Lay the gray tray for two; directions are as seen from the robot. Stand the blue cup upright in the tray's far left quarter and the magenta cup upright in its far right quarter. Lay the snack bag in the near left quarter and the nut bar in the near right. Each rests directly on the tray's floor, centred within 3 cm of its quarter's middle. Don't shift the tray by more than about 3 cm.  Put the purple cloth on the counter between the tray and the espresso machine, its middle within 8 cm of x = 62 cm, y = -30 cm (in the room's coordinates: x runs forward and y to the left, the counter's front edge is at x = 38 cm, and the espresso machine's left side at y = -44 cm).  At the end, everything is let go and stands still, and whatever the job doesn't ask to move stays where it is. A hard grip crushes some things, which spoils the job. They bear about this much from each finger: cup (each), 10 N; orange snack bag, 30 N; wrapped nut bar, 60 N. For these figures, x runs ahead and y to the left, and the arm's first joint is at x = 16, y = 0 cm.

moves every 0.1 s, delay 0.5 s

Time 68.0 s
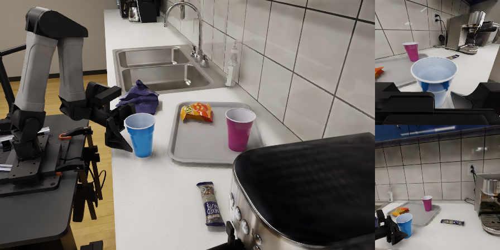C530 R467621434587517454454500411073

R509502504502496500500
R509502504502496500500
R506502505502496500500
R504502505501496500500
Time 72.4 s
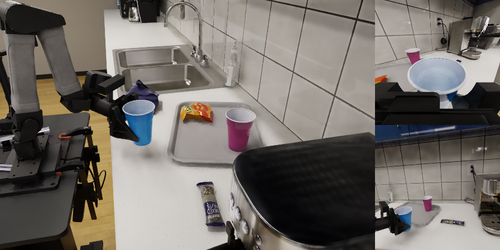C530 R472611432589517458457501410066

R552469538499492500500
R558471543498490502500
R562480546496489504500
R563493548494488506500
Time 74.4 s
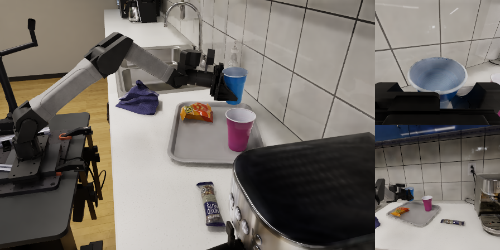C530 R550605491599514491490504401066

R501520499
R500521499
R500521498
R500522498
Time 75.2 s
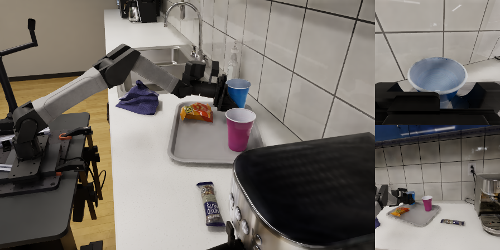C530 R553616492598516492492502400066

R502494500
R501494501
R501496501
R501496501
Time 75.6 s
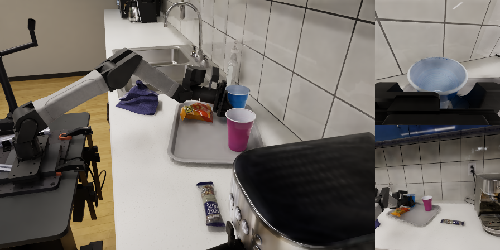C530 R552622491598519492492499400066

R501496501
R501496501
R501496501
R500496501
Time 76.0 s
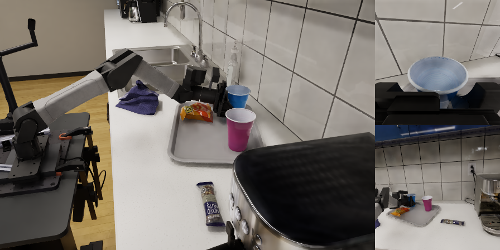C530 R553622491598518492492499400066

R500497501
R500497500
R500497500
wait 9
R500500500500500500508
R500500500500500500508
R500500500500500500505
hold
hold
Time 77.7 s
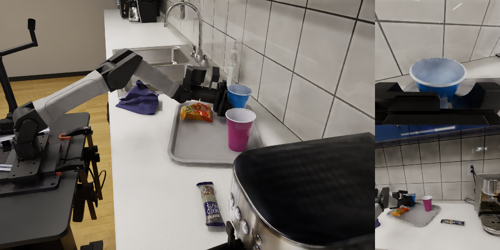C530 R553622491598518492492500400066

hold
R495495500500500502500
R492490500501500503500
R485480501501500506500
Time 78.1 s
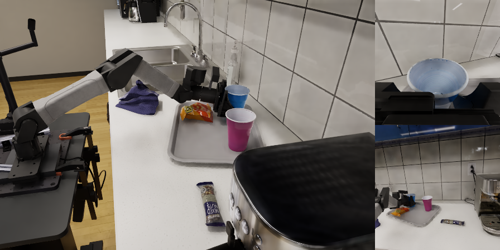C530 R553621491598518492492500400074

R482466504502499507500
R472450507503499507500
R463442508504500507500
R454447506504500509500
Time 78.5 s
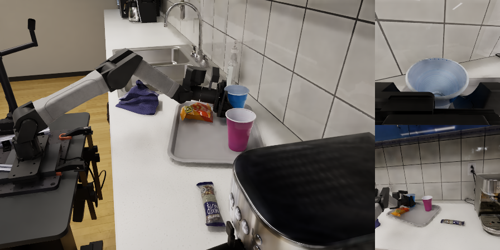C530 R552623491598519492492499400074

R449455505504500510500
R450477487507503513500
R454496467510506516500
R456512445514510519500
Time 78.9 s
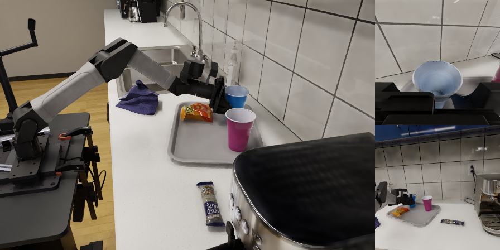C530 R547615488596525491491498400074

R459519430518512521500
R462518421521515522500
R464513421524517522500
R466511426526518522500
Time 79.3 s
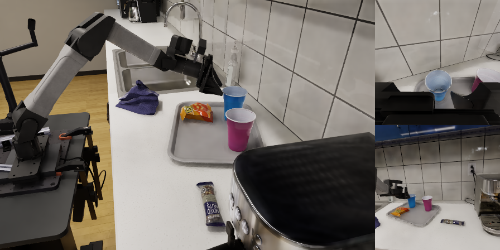C530 R534598489595530494492505400074

R465512430528519523500
R467516433528520525500
R468520434528522527500
R472521436527523528500
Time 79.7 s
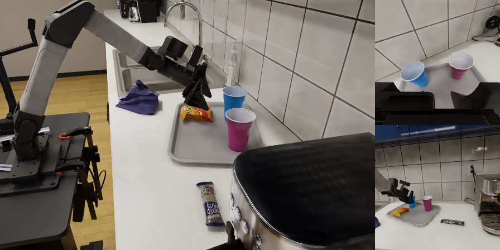C530 R522602465587549488477517404074

R477518438526524527500
R490511439525525525500
R497515438524526526500
R498524442522525528500
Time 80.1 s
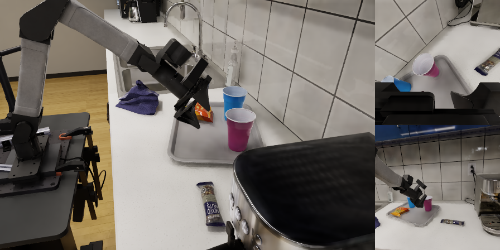C530 R517603437574566485452535419074

R494529447521524530500
R491526461518521527500
R490522471516518524500
R487518485513513521500
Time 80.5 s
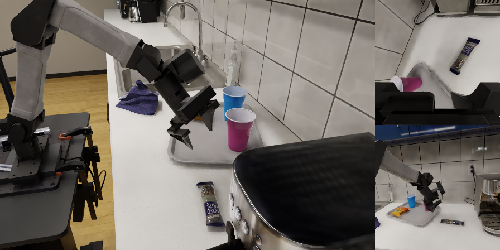C530 R515603411556582485427540445074

R487516492510510518500
R484516499508507516500
R484516502507506514500
R485516503506505512500
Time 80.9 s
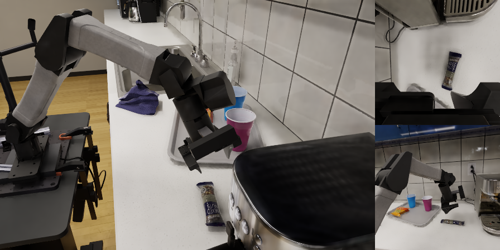C530 R521606390539591487411534469074

R487515504505504510500
R488515504504503508500
R490514503503503507500
R492514503503503507500
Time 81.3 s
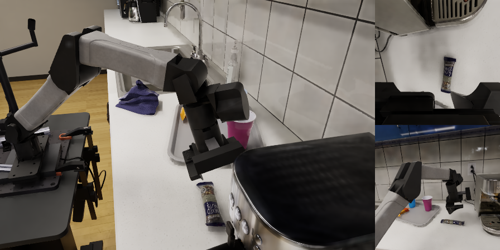C530 R522607383528596491405526482074

R492514503503503507500
R493512502503502506500
R495508502502501504500
R498502501
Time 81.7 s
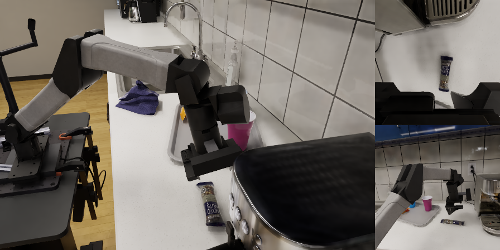C530 R521608383524597492404523484074

R501497499
R503497499
R502498499
hold
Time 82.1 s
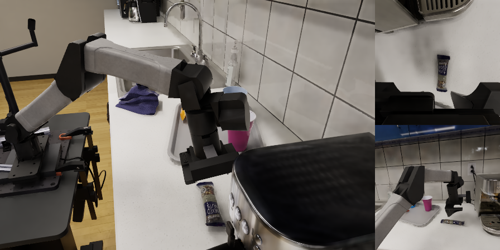C530 R519611384519598494403518486074

hold
R501505497
R501509495500501500500
R501522490501502502500
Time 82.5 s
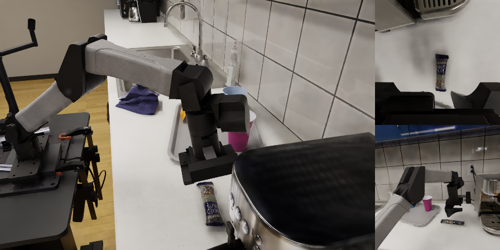C530 R518611384518598495402517486074

R502534486501503503500
R503541488501502504500
R503540492501501504500
R506528496
R508517499
R509508499498499497500
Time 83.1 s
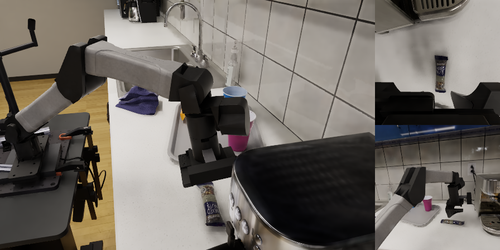C530 R518613382517598495402516488074

R509508499498499496500
R507507499499499497500
R506508500
R504507501
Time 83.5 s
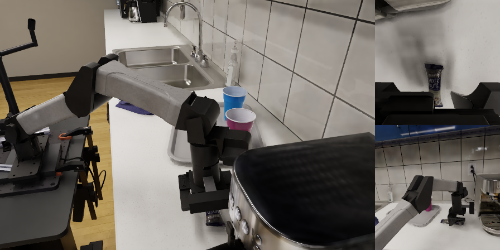C530 R516626380509600498401509490074

R504507501
R503508501
R504507500
R502507501
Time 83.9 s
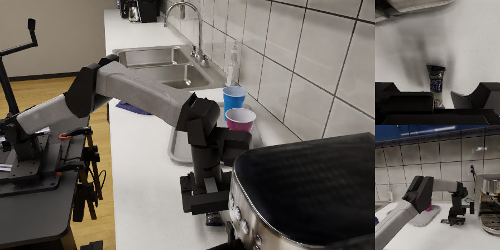C530 R518627380511599497401511490074

R501506502
R500504502
R500502501
R500502501
R500502501
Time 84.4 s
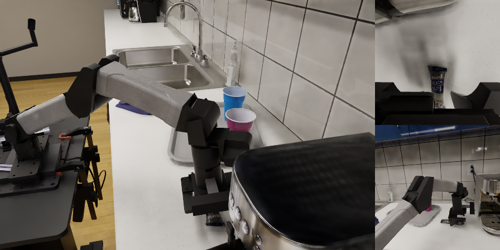C530 R519627379512599497401512490074

R500502502
R500502501
R500502501
R499502500
hold
R499502500
R500502501
R500502500500500500460
R499502500500500500460
R503500499499501499460
R511499500498501496460
R510499500498501497462
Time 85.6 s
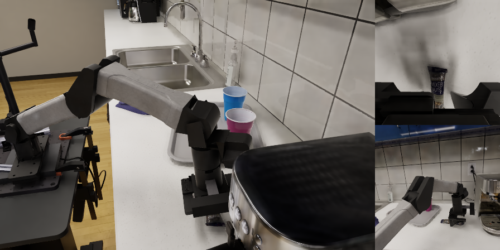C530 R519628379512599497401512490074

R509499500498501497462
R510499499498501497462
R509492500497501496490
R509486500497501495490
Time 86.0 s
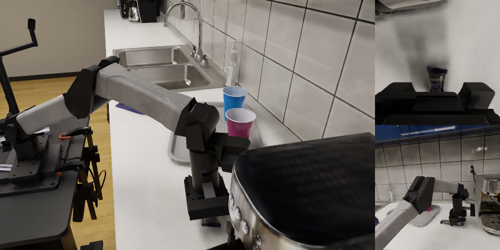C530 R516629379509600499401509490039

R509475500497501494490
R509463500496501492490
R509459500496501492490
R509456500496501492490
R509456499497501493490
R507457499497501493490
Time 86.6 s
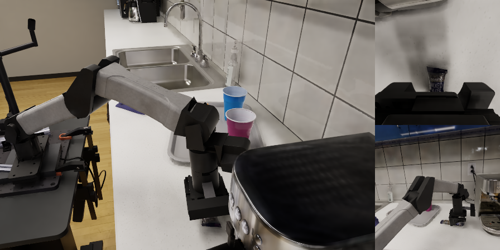C530 R516629379509600498401509490039

R507457498497501493490
R507457498497501493490
R507457498497501493490
R507457498497501493490
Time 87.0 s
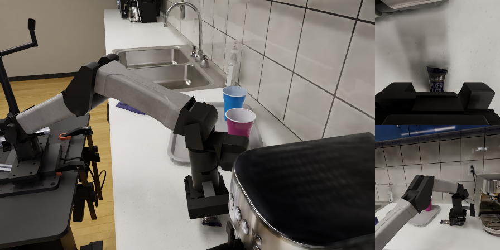C530 R516628380511599498401510490039

R506460498497501494490
R504469499498500496490
R501481500
R497494501
R494503502
R494505502
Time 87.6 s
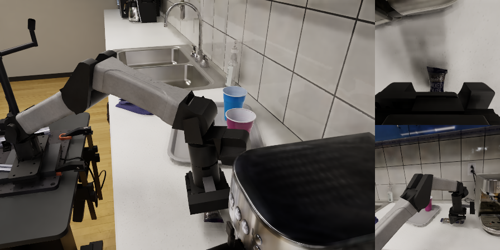C530 R518624379514599497401514490039

R497505501
R499504500
R500504499
R500504499
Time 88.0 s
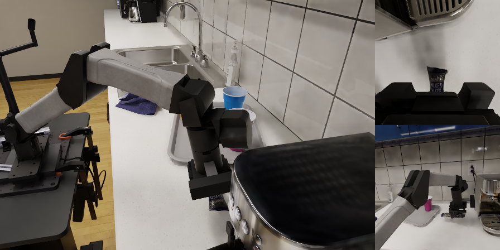C530 R520616379519598495402518490039

R500504499
R500504499
R500504499
R500504500
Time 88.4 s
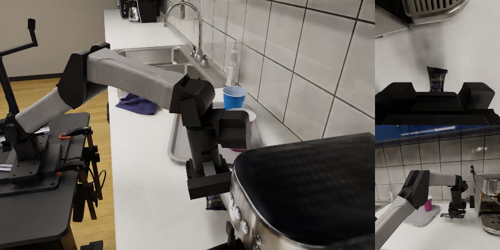C530 R518616379517598496402516490039

R500503500
R500503500
R500503499
R499503506
R499503512501501501490
R496502530502502502490
R498494546502503501490
R497488563502505500490
R501480573502506498490
R503476576502508497490
R504477574501510498490
R501482572501511499490
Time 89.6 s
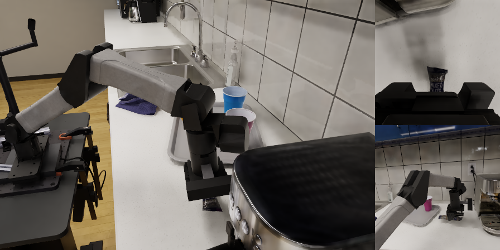C530 R515621385511599498401511490039

R497486571501512502490
R493488563501512503490
R492487556500512504490
R494494541500511503490
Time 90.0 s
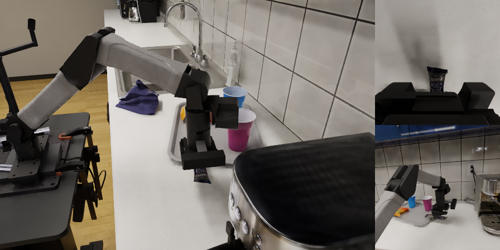C530 R512620410505600501401505491039

R497501529499510502490
R500513513499508501490
R501524503499506501490
R502528496499505501490
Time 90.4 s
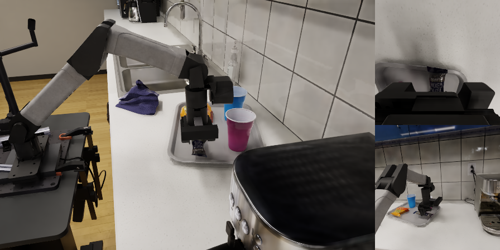C530 R511618433504600502400504495039

R503528496499504501490
R505521496
R505518496
R503516496
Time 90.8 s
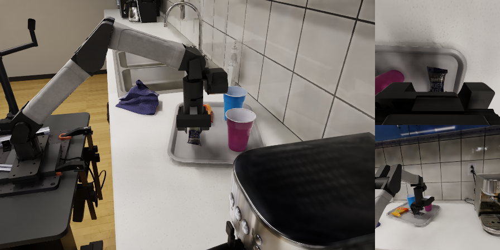C530 R509618447501600502400501501039

R501515496
R501515496
R500515495
R500513496
